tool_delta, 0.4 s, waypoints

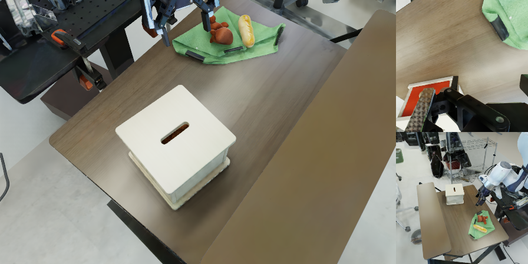R -19 428 435, 17 92 -36, 89 1 45, 89. Camera 535, 0 89 45, 100 -1 0

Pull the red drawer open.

R419357523488505474467
